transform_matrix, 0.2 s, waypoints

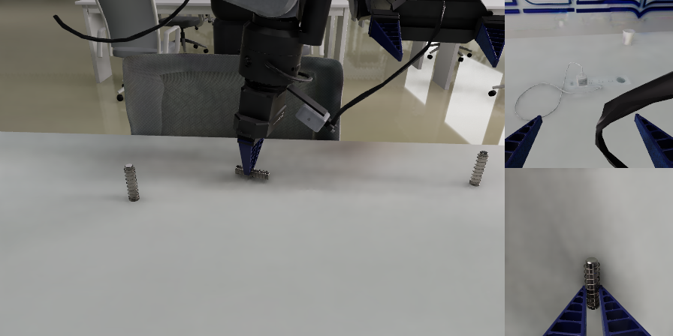R 327 -16 16, -2 -8 -100, 94 -34 0, 15. L 439 217 230, 95 -15 -27, -15 -99 2, 103. Camera 909 -2 327, -88 -1 -47, -2 100 1
right matrix: 0.337 0.941 -0.023 0.327 0.938 -0.338 -0.076 -0.016 -0.080 0.005 -0.997 0.016; gripper: 0.015
left matrix: 0.268 -0.150 0.952 0.439 -0.018 -0.988 -0.151 0.217 0.963 0.023 -0.267 0.230; gripper: 0.103

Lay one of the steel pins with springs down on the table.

right matrix: 0.337 0.941 -0.022 0.326 0.938 -0.337 -0.076 -0.016 -0.079 0.005 -0.997 0.015; gripper: 0.036
